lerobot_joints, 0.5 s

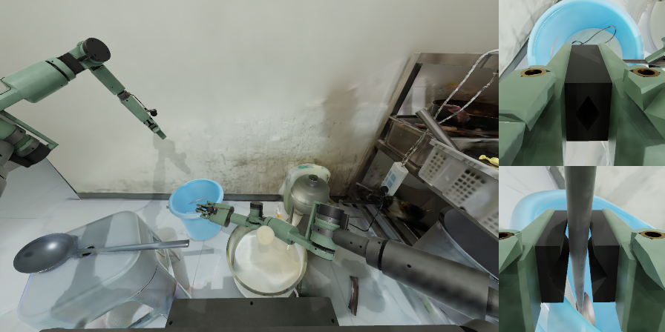R joints 159 -115 -141 -2 -15 -25 30, 676 267 376, 46 87 -21, 83 -34 44, 10. L joints -13 48 -15 -48 -103 90 28, 795 401 745, 24 -31 -92, -81 -59 -2, 0. Torso joints 157. Base. Camera 102 -3 1057, 81 1 -58, -1 -100 -2
{"right_j1.pos": 159.3, "right_j2.pos": -115.4, "right_j3.pos": -140.6, "right_j4.pos": -1.8, "right_j5.pos": -14.6, "right_j6.pos": -25.1, "right_j7.pos": 30.3, "right_grip.pos": 13, "left_j1.pos": -13.4, "left_j2.pos": 48.1, "left_j3.pos": -15.0, "left_j4.pos": -48.1, "left_j5.pos": -102.7, "left_j6.pos": 89.8, "left_j7.pos": 28.4, "left_grip.pos": 0, "t1.pos": 157.0, "forward.pos": 0.0, "left.pos": 0.0, "turn_left.pos": 0.0}

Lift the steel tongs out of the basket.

{"right_j1.pos": 158.9, "right_j2.pos": -115.0, "right_j3.pos": -140.8, "right_j4.pos": -3.2, "right_j5.pos": -15.3, "right_j6.pos": -24.0, "right_j7.pos": 31.3, "right_grip.pos": 0, "left_j1.pos": -14.1, "left_j2.pos": 48.5, "left_j3.pos": -14.9, "left_j4.pos": -47.3, "left_j5.pos": -102.7, "left_j6.pos": 90.4, "left_j7.pos": 28.7, "left_grip.pos": 0, "t1.pos": 152.5, "forward.pos": 0.0, "left.pos": -0.1, "turn_left.pos": 0.0}
